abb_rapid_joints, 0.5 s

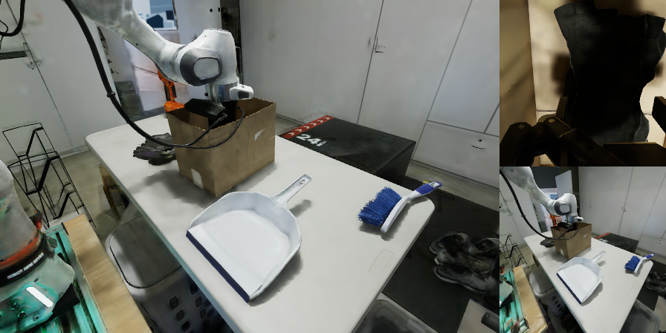R joints 19 12 -21 -121 3 132 -7, 565 -16 71, -3 -3 -100, -6 100 -3, 83. Camera 136 -591 460, 57 62 -54, 73 -69 -3
MoveAbsJ [19.1,12.2,-20.7,-120.8,3.3,131.9,-7.5], vmax, fine, tool0;
g_MoveTo 82.9;

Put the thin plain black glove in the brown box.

MoveAbsJ [19.0,12.0,-20.6,-121.5,5.3,133.7,-8.3], vmax, fine, tool0;
g_MoveTo 88.8;
